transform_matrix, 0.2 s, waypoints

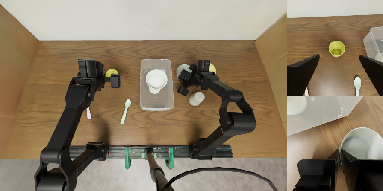R 420 -214 37, 43 33 -84, 85 -47 25, 2. L 362 221 203, 66 -5 -75, -7 -100 1, 86. Camera 62 31 788, 32 -1 -95, 0 -100 0
right matrix: 0.311 0.849 0.427 0.420 0.821 -0.466 0.330 -0.214 0.480 0.248 -0.842 0.037; gripper: 0.002
left matrix: 0.752 -0.074 0.656 0.362 -0.050 -0.997 -0.055 0.221 0.658 0.009 -0.753 0.203; gripper: 0.086

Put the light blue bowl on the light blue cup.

right matrix: 0.311 0.849 0.427 0.420 0.821 -0.467 0.328 -0.214 0.478 0.249 -0.842 0.037; gripper: 0.000
left matrix: 0.751 -0.074 0.656 0.362 -0.050 -0.997 -0.056 0.221 0.658 0.009 -0.753 0.203
